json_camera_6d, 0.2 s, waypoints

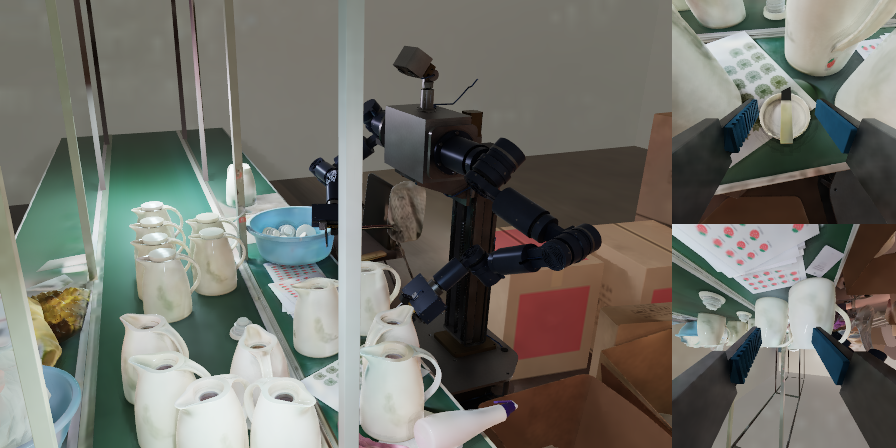R -3 64 1994, 2 76 -65, 100 1 4, 49. L 156 289 1670, -73 67 10, -18 -33 93, 56. Camera 926, 0 -94 -34
{"right": {"position": [-0.003, 0.064, 1.994], "rotation": [-0.036, 0.648, 0.761, 0.999, 0.006, 0.042], "gripper": 0.049}, "left": {"position": [0.156, 0.289, 1.670], "rotation": [-0.657, -0.660, -0.364, -0.177, -0.335, 0.926], "gripper": 0.056}}

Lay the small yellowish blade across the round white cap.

{"done": true}
